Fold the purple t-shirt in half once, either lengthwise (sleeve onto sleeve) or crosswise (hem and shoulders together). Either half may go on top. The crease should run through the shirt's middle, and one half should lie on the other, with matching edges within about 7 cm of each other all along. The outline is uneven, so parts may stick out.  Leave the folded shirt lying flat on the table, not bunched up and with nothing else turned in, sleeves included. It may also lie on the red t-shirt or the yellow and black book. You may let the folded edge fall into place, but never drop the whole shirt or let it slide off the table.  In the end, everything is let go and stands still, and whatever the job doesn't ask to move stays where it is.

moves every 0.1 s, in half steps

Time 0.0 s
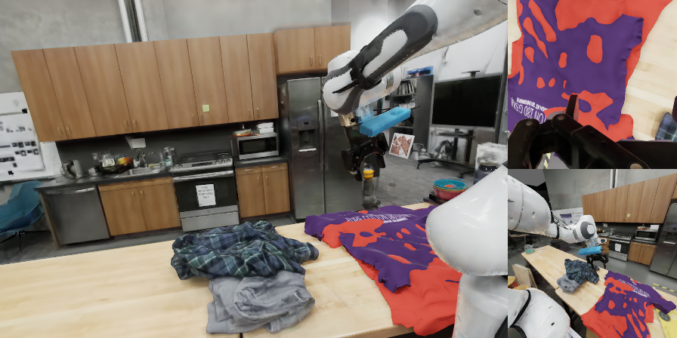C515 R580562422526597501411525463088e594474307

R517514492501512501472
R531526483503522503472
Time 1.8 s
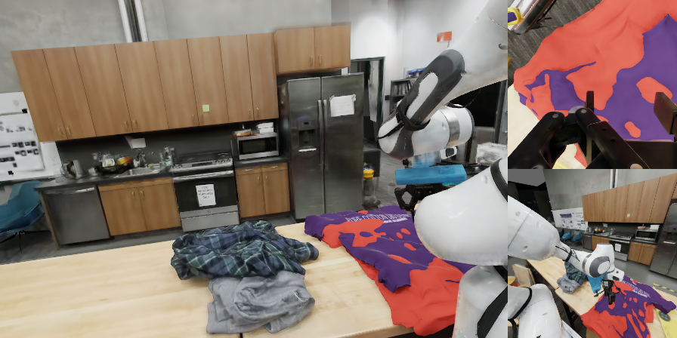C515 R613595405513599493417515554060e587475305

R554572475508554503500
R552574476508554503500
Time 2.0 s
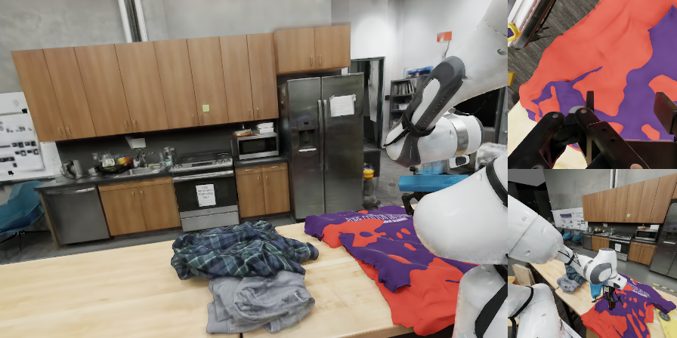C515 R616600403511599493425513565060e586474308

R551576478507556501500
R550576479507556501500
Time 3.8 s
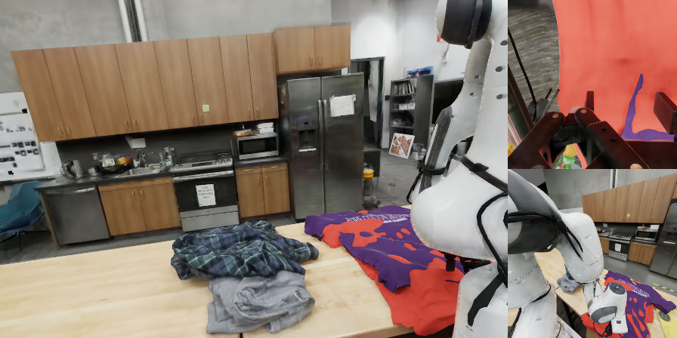C515 R629634395500600499502501600060e599474347

R506520506503514500500
R504514507503510500500
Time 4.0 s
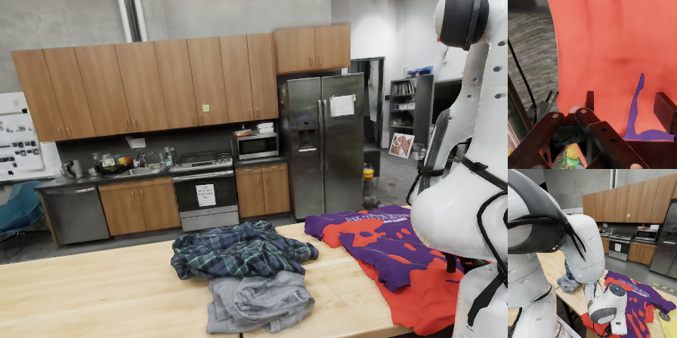C515 R629636395500600499505501600060e600474349

R501508507
R503504508
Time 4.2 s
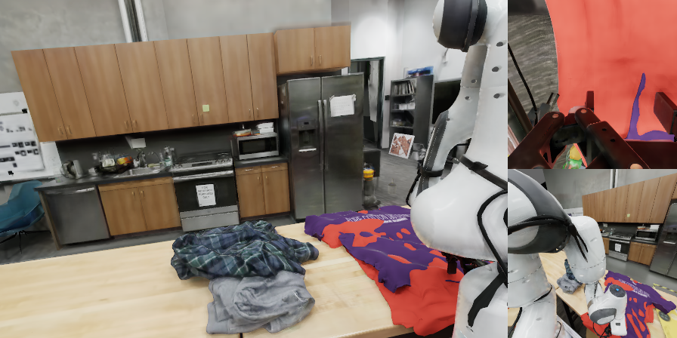C515 R629636395500600499507501600060e601474350

R503502508
R501500507
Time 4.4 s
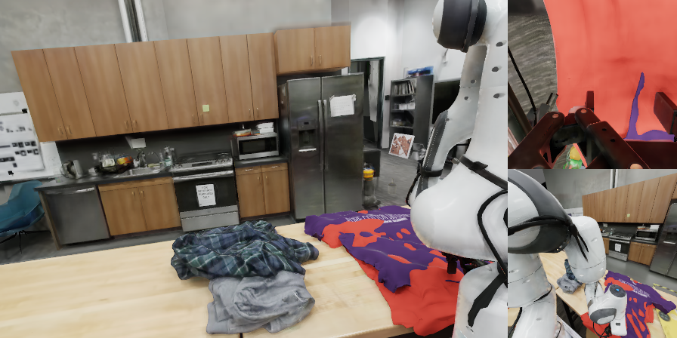C515 R629636396500600500508500600060e601474350

R500502506
R500502503
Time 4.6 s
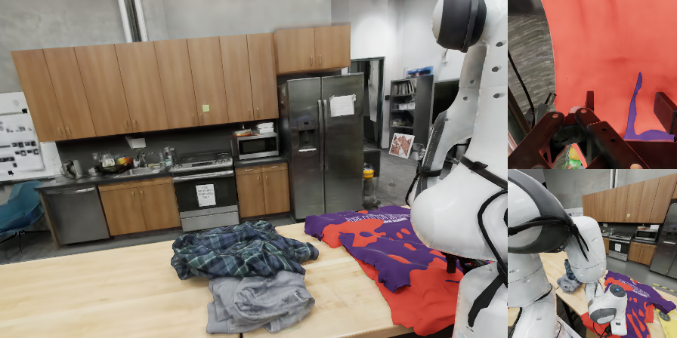C515 R629636396500600500508500600060e601475351

hold
hold
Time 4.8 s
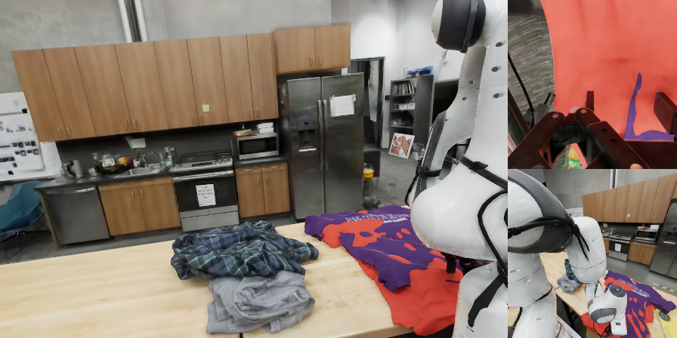C515 R629637396500600500507500600060e601475351

hold
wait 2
R500504500
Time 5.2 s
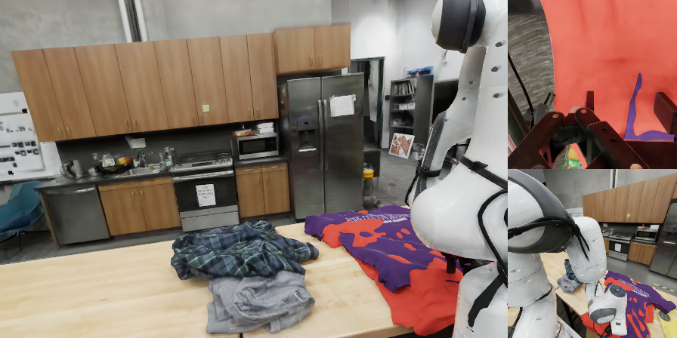C515 R629637396500600500507500600060e601475351

R500510500
R500514500
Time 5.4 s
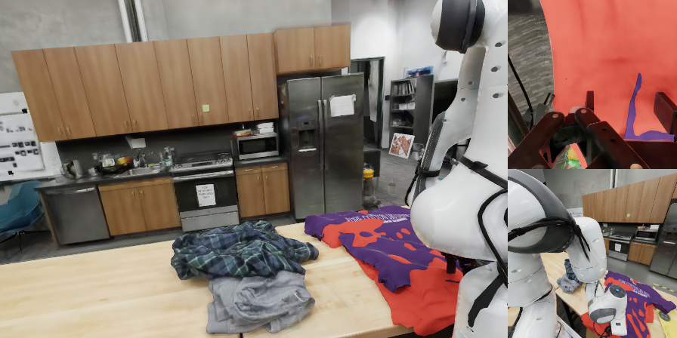C515 R629637396500600500507500600060e601475352

R500518500
R501522501
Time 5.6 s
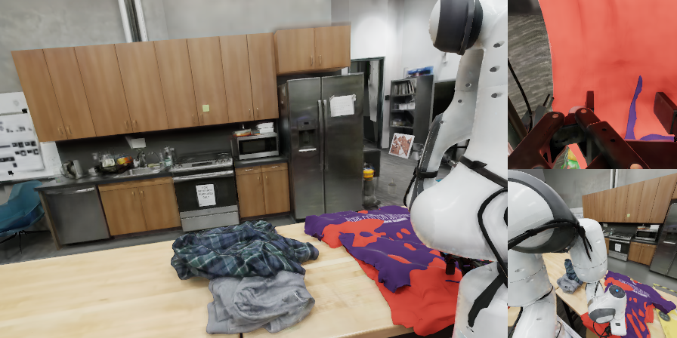C515 R629638396500600501507499600060e601476354

R503520500
R504522499
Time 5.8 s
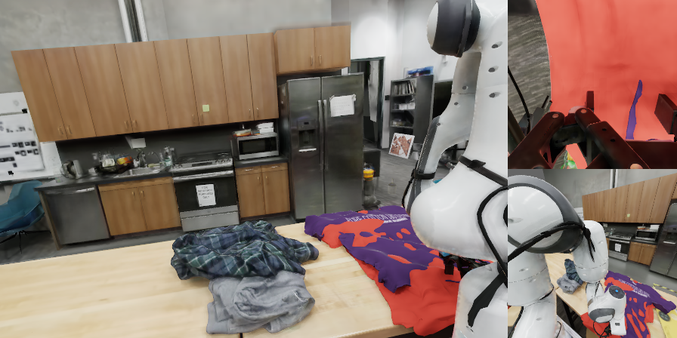C515 R629640397500600501507499600060e602476356

R506522497
R508520497
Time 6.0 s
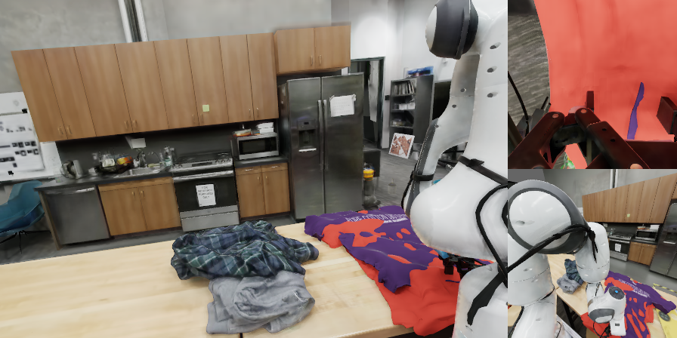C515 R628641397500600500507500600060e602477357

R508520497
R500500500
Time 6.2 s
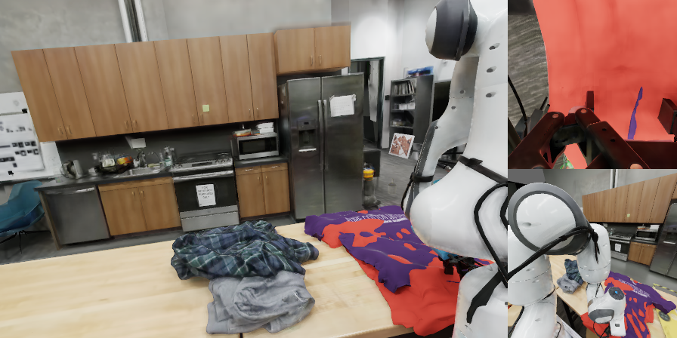C515 R629642397500600501507499600060e603478359

R500500500
hold
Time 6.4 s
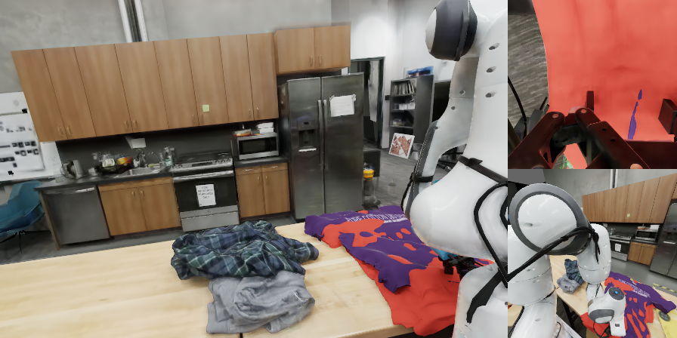C515 R629642397500600501507499600060e603478359

hold
R500498500500500500460
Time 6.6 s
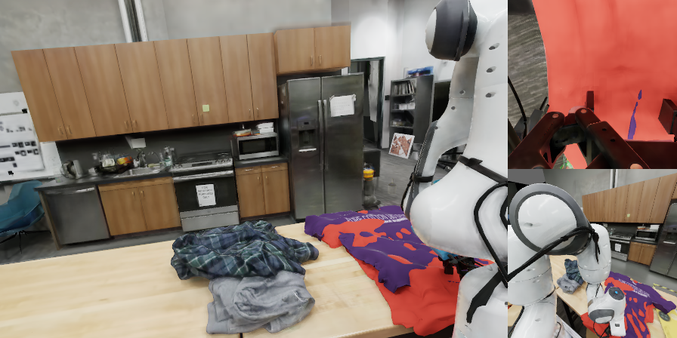C515 R629642397500600501507499600059e603478359

R500498500500500500460
R500498497500500500460
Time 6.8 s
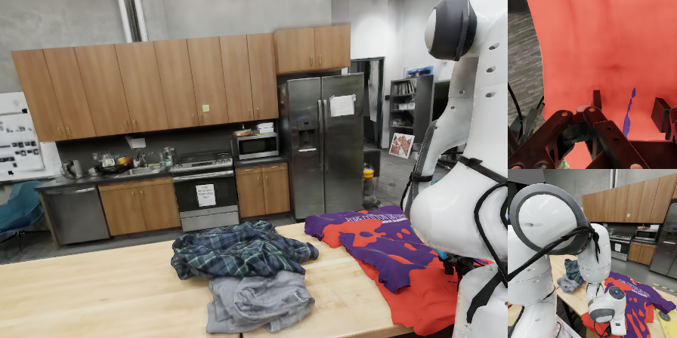C515 R629641398501600501506498600048e603478359

R499502490499502501460
R496502484499502501461
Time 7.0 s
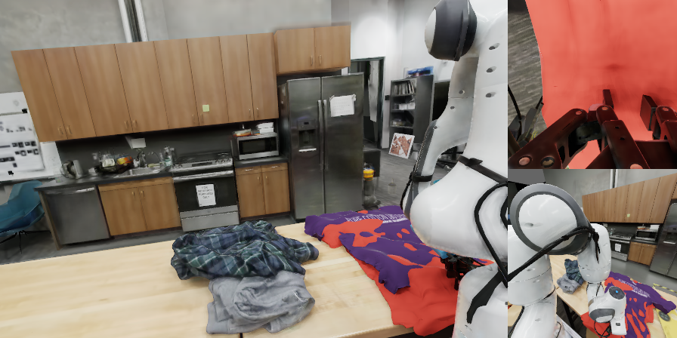C515 R629641398501600502507498600026e603478359

R496502487499500501470
R496502490499500501479
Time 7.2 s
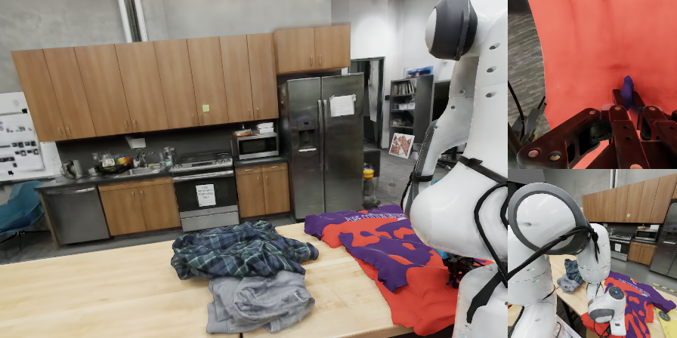C515 R629641398501600502507498600011e603478359

R497502492499500501489
R499502493499500501491
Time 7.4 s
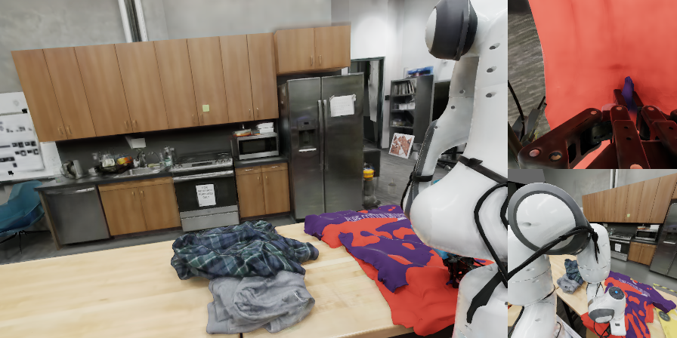C515 R629641398501600502507498600010e603478358

R499502493499500501491
R499502493499500501491
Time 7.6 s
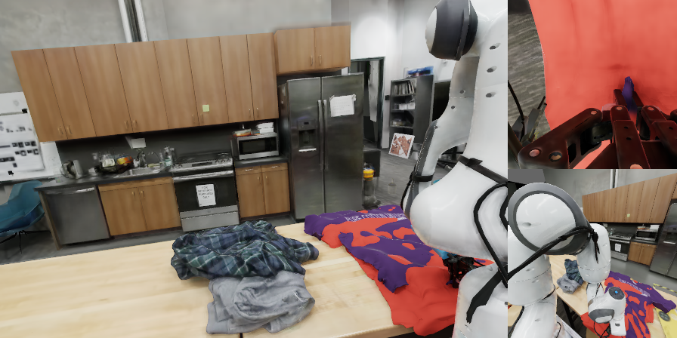C515 R629641398501600502507498600010e603478358

R499502493
R499502493
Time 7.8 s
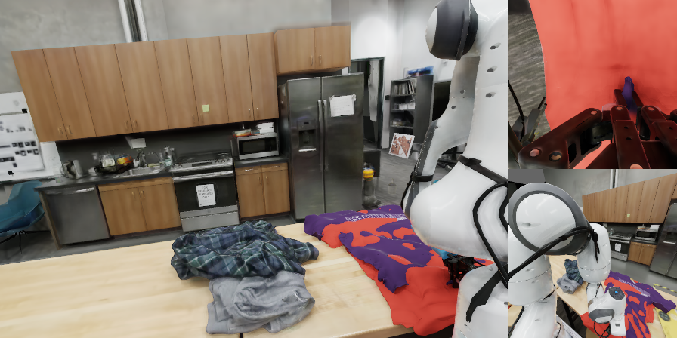C515 R629641398500600502507498600009e603478358

R499502493
R497502494
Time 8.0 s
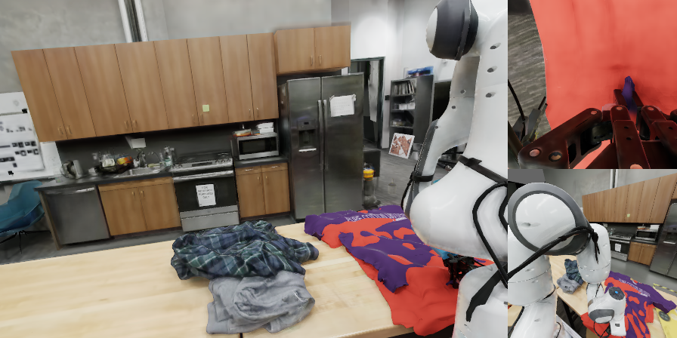C515 R629641397500600502507498600009e603478358

R497502494
R499502496
R499502496
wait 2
R499478499497500500491
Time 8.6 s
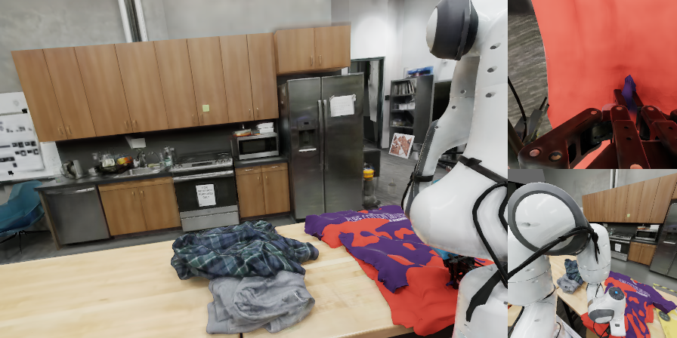C515 R629641397500600501507499600009e603478358

R500456500496500501491
R497418506
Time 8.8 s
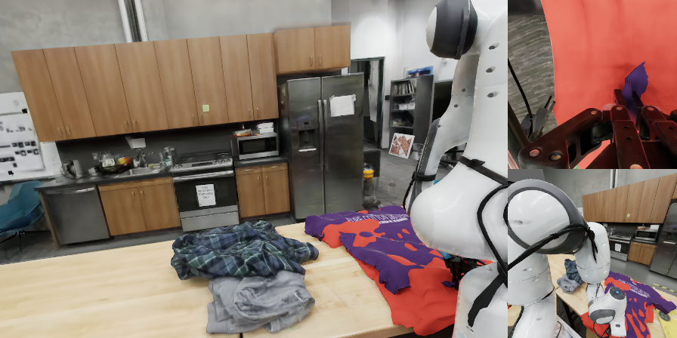C515 R629640395499600498506502600009e602476356

R497384517
R500352534506502497491
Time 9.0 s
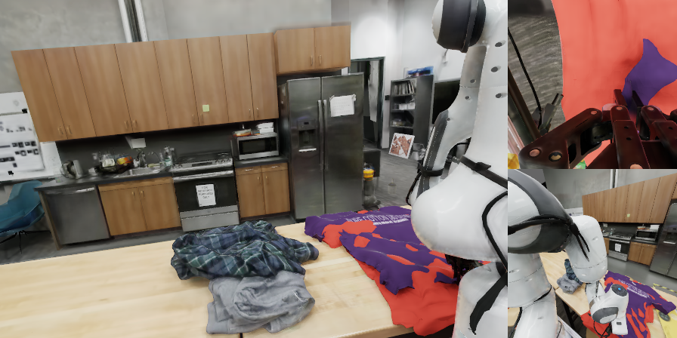C515 R629635395498600495506505600009e600474348

R500330542508502497491
R500364537510502496491
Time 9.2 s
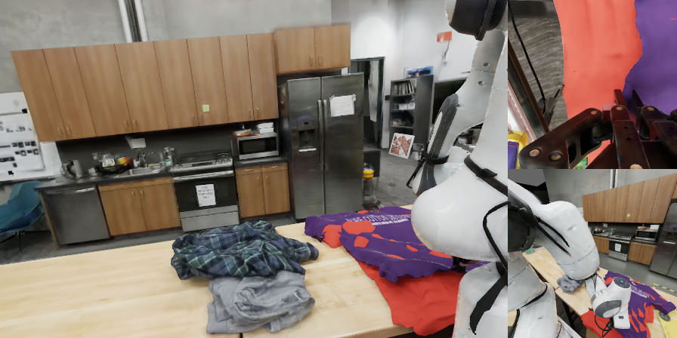C515 R629627396498600495506506600009e597472338

R501364544510502496491
R500364551510502496491
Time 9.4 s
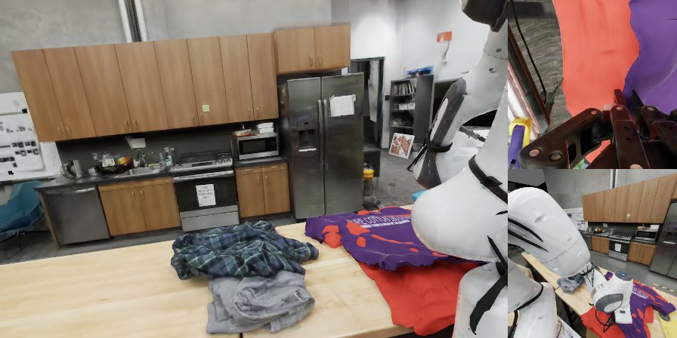C515 R629617398498600496506504600009e592471326

R503358571507502496491
R505350591507502496491
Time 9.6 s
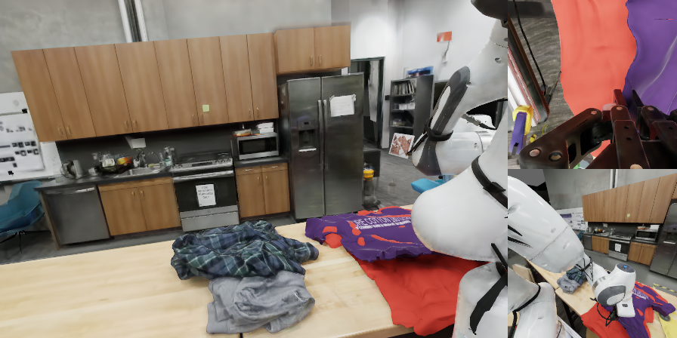C515 R629610400498600496506504600009e590471320

R504356609507502496491
R504364620506502497491
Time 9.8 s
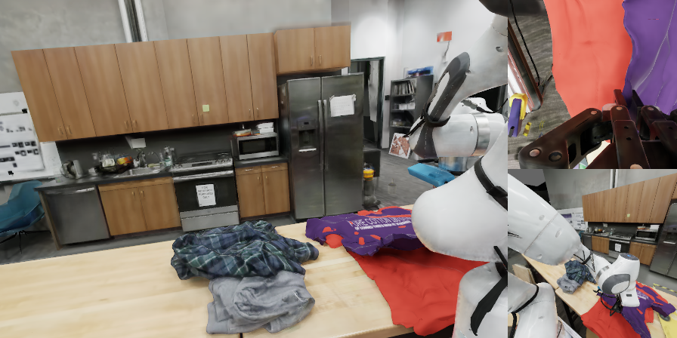C515 R630598408499600497505503600009e589472317

R502382633506504497491
R504394643
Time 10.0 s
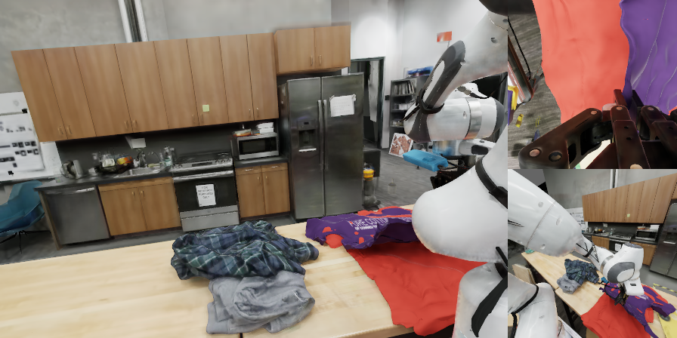C515 R630590416500600499505501600009e589472318

R505418639
R507438634
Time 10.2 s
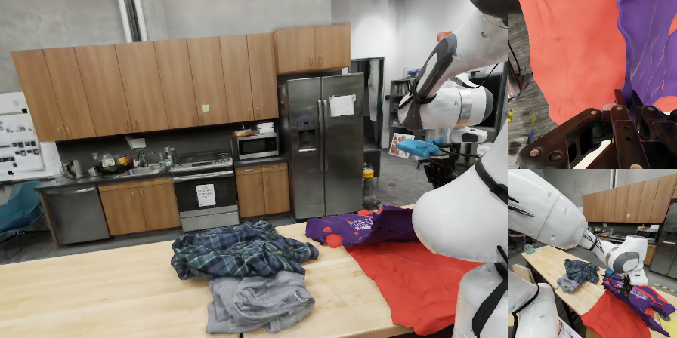C515 R631584424500600499505501600009e590471322

R508452627
R508460627
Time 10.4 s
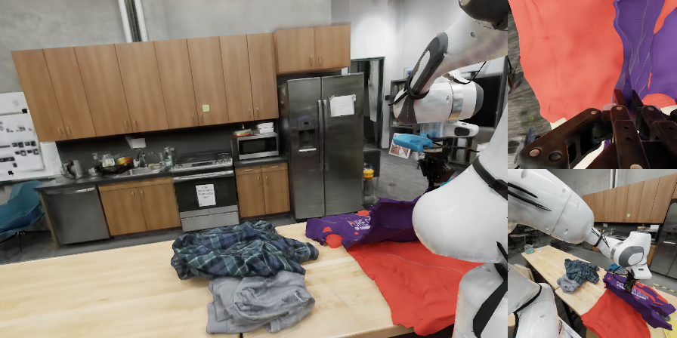C515 R631582429500600499505501600009e591471326

R508464627
R507464629
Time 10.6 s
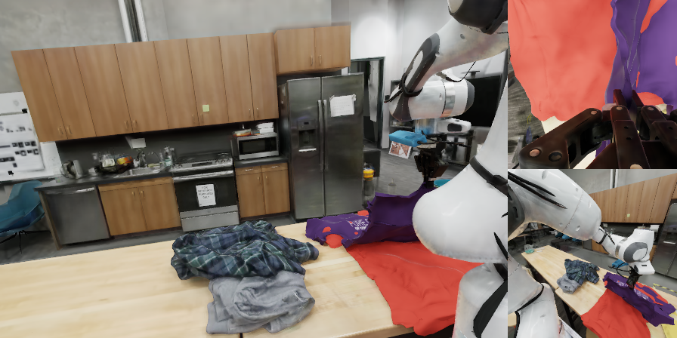C515 R632579438500600499505501600009e593471334

R508470630
R507474632
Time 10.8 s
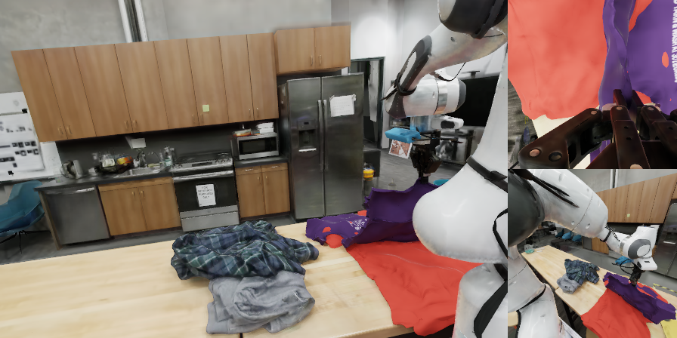C515 R632578445500600498505502600009e594472340

R507478632
R507484632
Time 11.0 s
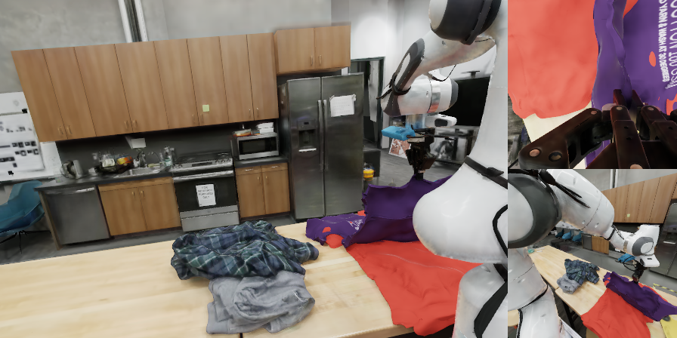C515 R633578451500600498505502600009e595472345

R507490634
R507496634
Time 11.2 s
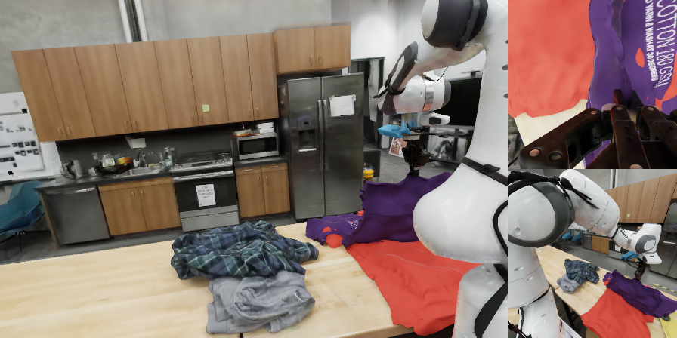C515 R634577460500600498505502600009e596475353

R507508634
R505520633
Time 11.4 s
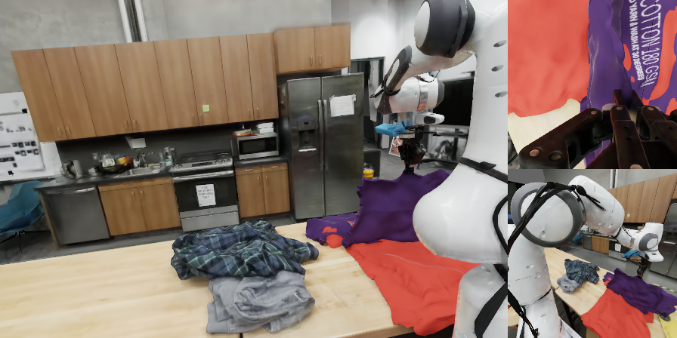C515 R634577467499600499505501600009e597477359

R505528630
R505538624
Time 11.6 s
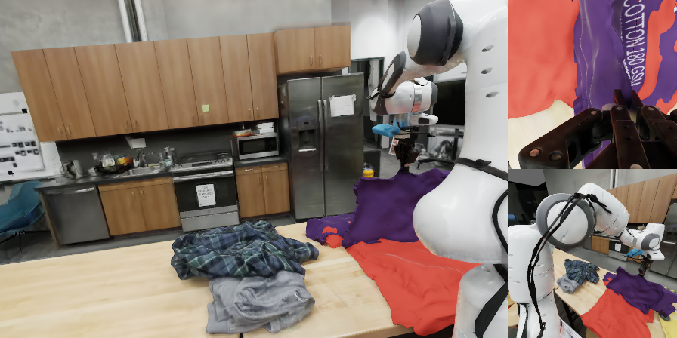C515 R634578473499600500506501600009e598479364

R505548619
R505552613
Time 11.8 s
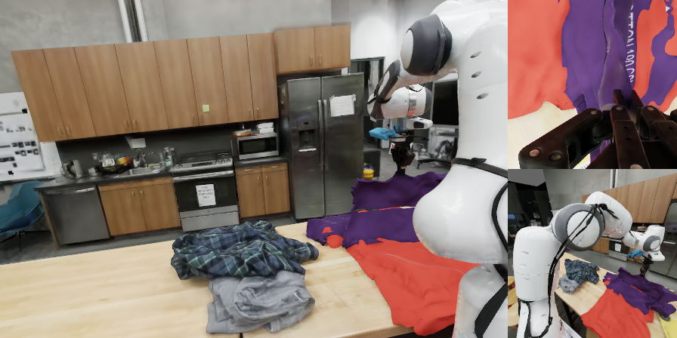C515 R635582480499600499505501600009e599483371

R502552610497504500491
R501550609496504499491
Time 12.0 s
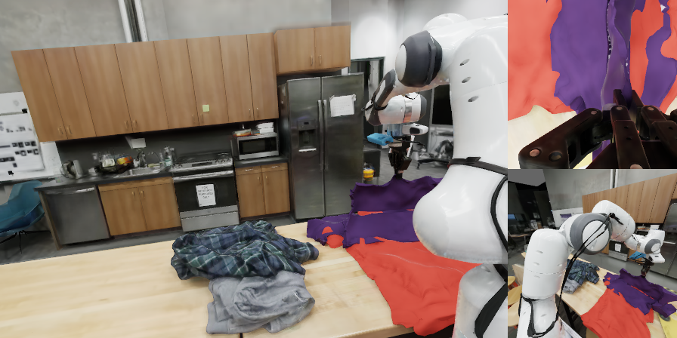C515 R636589487499600496505504600009e601489379

R501548606494504500491
R498552600493504499491
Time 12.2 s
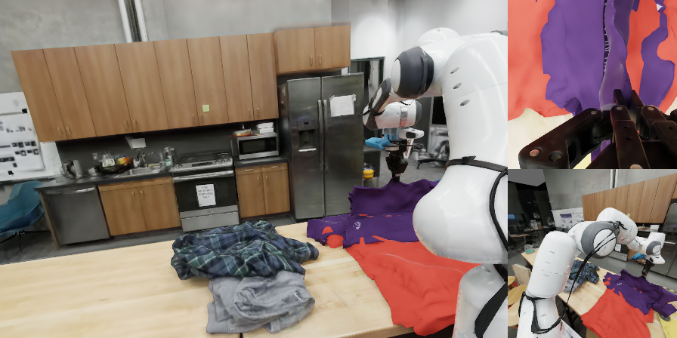C515 R636594491498600493505507600009e602495386

R498552592493504499491
R498548583494504497491
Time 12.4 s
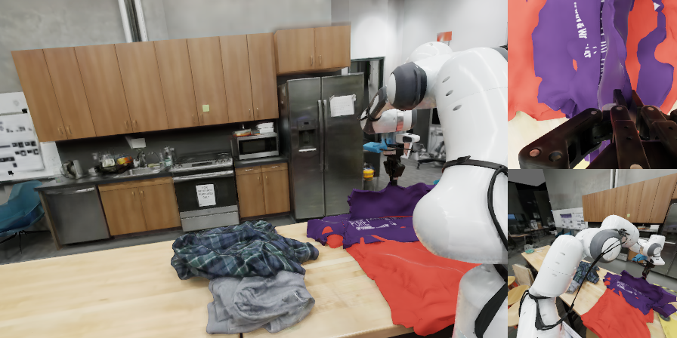C515 R636600495498599490505510599009e603501391

R498538575
R497520565500504497491
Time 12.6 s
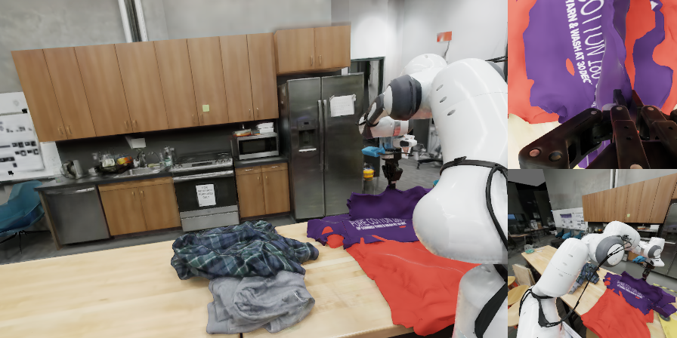C515 R637605498498599488505512599009e604507395

R497510557
R494502551500504497491
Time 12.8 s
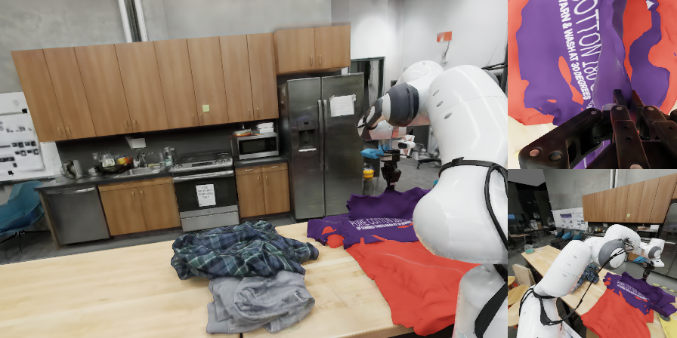C515 R637606500498599487505513599009e604510397

R496502544
R496506541
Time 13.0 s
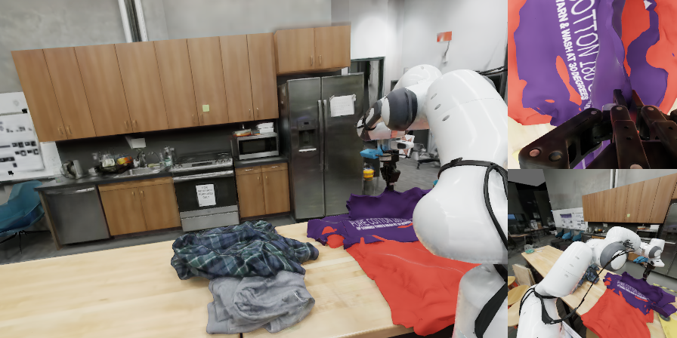C515 R637607502498599486505514599009e604513399

R496508538501504499491
R496510535
